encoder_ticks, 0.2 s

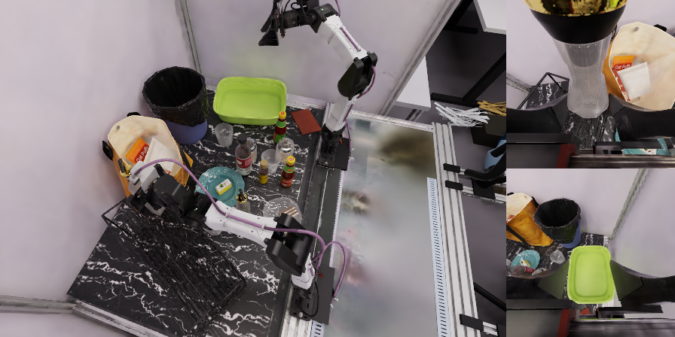R joints -41 89 105 -40 -48 -18, 378 -472 404, 95 18 -26, 18 -98 -1, 86. L joints -9 105 87 6 1 0, 566 219 269, 96 -16 -22, -17 -99 0, 82. Camera 142 451 972, 15 -49 -86, -96 -28 0
1585,3057,3240,1588,1498,1845,86,1950,3248,3042,2111,2060,2050,82

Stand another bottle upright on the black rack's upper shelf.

1585,3057,3240,1588,1498,1845,86,1952,3149,2922,2141,2062,2051,83
